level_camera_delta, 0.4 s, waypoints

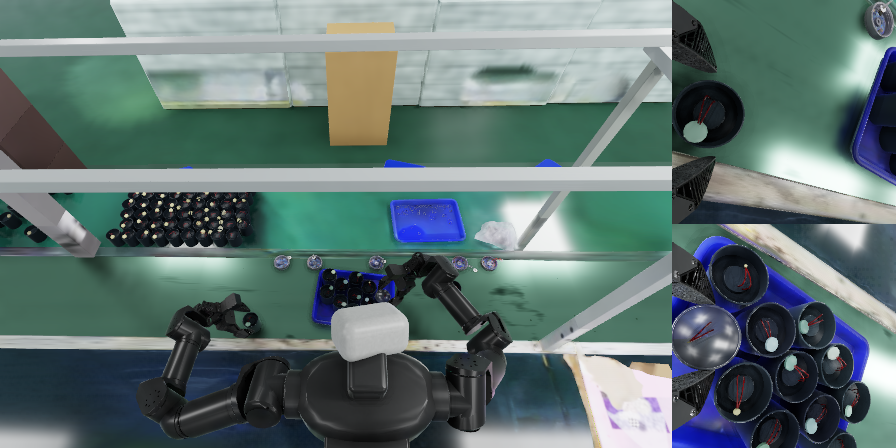R 153 1361 577, -53 83 -17, -32 0 95, 63. L -371 1373 488, 53 83 18, 33 0 -94, 82. Camera 1420, -2 82 57, 100 3 0

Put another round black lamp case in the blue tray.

R500491500500500500513 L500500501500500500452
